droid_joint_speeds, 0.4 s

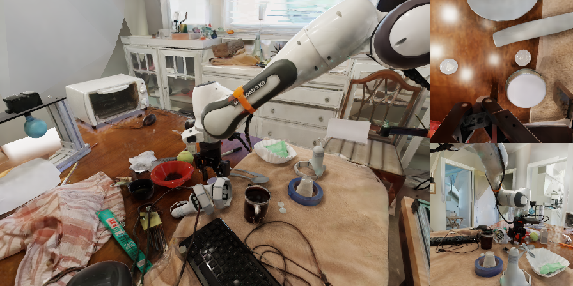R joints -9 51 12 -83 -8 127 -80, 692 31 9, -10 7 -99, -99 9 10, 62. Camera 362 531 528, 46 -72 -51, -85 -53 -1

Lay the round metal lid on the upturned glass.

[0.01, 0.00, -0.01, 0.00, 0.01, 0.00, -0.01, 0.26]
